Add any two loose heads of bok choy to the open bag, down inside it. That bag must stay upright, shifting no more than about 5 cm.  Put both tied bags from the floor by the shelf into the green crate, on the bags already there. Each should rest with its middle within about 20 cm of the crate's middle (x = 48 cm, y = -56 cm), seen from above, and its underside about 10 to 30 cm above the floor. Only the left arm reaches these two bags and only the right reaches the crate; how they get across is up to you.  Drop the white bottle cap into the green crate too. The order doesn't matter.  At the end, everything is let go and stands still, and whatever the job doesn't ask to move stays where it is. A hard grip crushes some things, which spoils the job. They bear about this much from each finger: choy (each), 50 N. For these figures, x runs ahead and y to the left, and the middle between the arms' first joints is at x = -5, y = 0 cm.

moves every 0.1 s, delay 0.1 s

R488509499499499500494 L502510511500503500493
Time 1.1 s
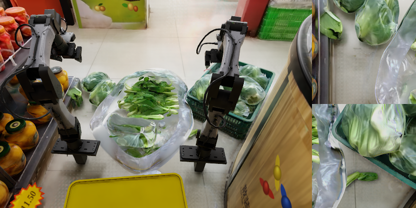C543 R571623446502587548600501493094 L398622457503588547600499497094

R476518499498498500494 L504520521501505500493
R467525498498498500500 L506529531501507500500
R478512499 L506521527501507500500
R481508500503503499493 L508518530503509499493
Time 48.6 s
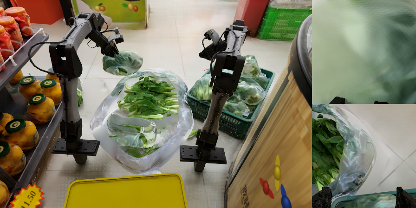C543 R558623482442557558565489576058 L454632484561578512514504401019

R455523488487483507500 L543524491492509496490
R448522488487481507500 L548527494492510496490
R456519488488484507500 L542527496492508496490
R456519488487485507500 L544531499491508497490
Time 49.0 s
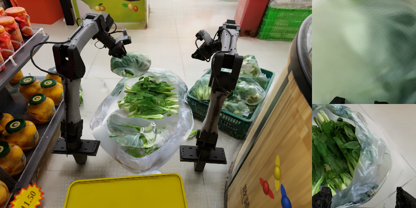C543 R549624482435558549554489584058 L464631480563577507506505400019

R453520488487484507500 L546534503491508497490
R446520489487481506500 L552538505491509497490
R455521489486485506500 L545538505490507498490
R456521489486485506500 L531535504490505498490
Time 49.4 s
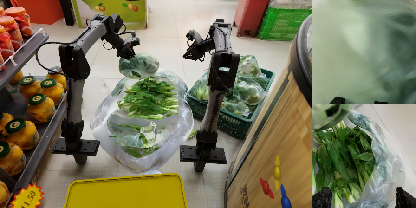C543 R536625481429558540541488591058 L475632478564577502498505400019

R455521488485485505500 L518531506490502498490
R449520488486483505500 L511527507491501498490
R456521487485485505500 L510528508491501498490
R462521486485487504500 L510527508491501498490
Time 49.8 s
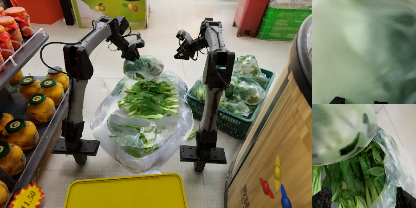C543 R524626482424558529527488595058 L479634477564576500495504400019

R468521487485488504500 L510527508491501498490
R469520487485489503500 L509526508492500499490
R471521486484490503500 L506522506494500500490
R475521486484491503500 L503513503496500500490
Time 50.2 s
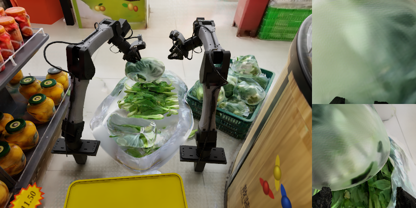C543 R516626482421558521517487598058 L481639479565576495494499400019

R479520486484492503500 L501505499
R480520486484493503500 L500502497
R481520485484494503500 L500502496
R480520485484494503500 L499503497
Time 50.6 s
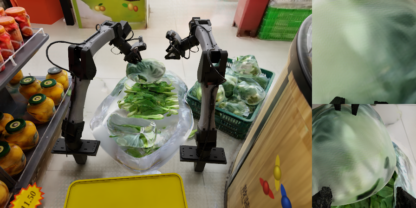C543 R512626482421558518513487598058 L482640480566575495494498400019

R480520486484493503500 L499503497
R483520487484494503500 L499503497
R487521487483495503500 L499503498
R489521485483496502500 L499503497
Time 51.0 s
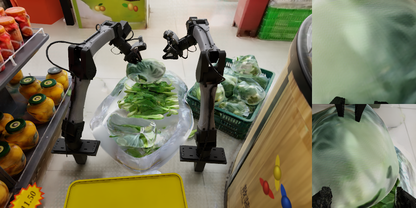C543 R509627482420558515509487599058 L482640480566575495494498400019

R490519486484497502500 L499503498
R490519486484497502500 L499503498
R490519486484497502500 L499502498
R492518487485498502500 L499501498
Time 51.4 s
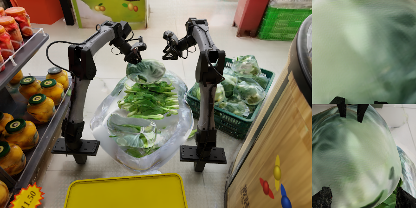C543 R509628481420558512508490599058 L482640480566575494494497400019

R495512489489499501500 L499501498
R499505491492500501500
R500503493495500501500
R500503495496500500500
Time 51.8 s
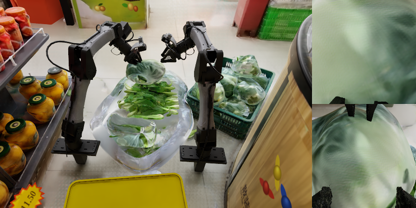C543 R507631479419558505506499600058 L482641479566575494494497400019

R500503498
R501503499
R500503500
R500503501
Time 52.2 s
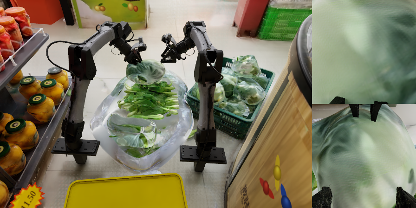C543 R507631478419558504506501600058 L482641479566575494494496400019

R500503501
R500502501
R500502501
R500501501
R500501501
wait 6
R487506502
R475511503
R475509504
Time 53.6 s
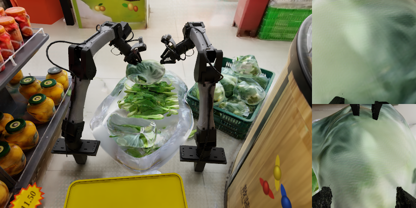C543 R505633477419558502506505600058 L482641479566575493494496400019

R477503507505501500500
R483499510506502500500
R485500509506503500500 L500498501
R485499506505502500500 L502495501
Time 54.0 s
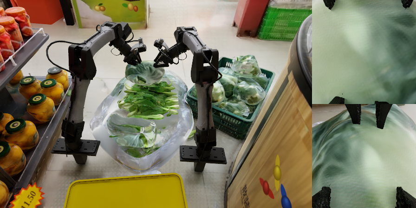C543 R497638477419558500505507600058 L481642479564576493495495400019

R488499504505502499500 L503495502
R493497504504502499500 L504494502502501497490
R495498503504503498500 L504494502502501497490
R497499502503503498500 L504494502502501497490
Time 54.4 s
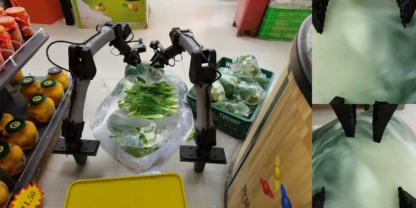C543 R492640478418557500504505600058 L480643479563577493495495400019

R496500501503502498500 L504494502502501497490
R495501501503502497500 L504494502502501497490
R497501500502502497500 L504494502502501497490
R499501499502502497493 L505494501502501497490
